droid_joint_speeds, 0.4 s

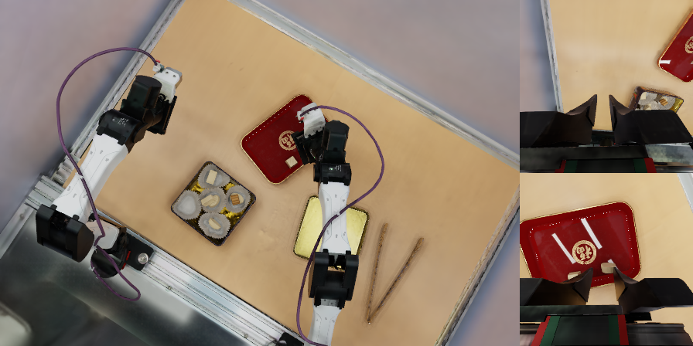R joints 26 139 113 -25 -20 -26, 506 0 43, 36 57 -73, 86 -52 2, 44. L joints 7 84 72 -48 0 0, 337 348 170, 49 6 -87, 13 -99 0, 27. Camera 183 -42 1485, 12 8 -99, 52 -85 0

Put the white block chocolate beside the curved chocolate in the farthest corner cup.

[0.00, 0.05, 0.01, -0.02, 0.05, 0.03, 0.46, 0.00, 0.00, 0.00, 0.00, 0.00, 0.00, 0.67]
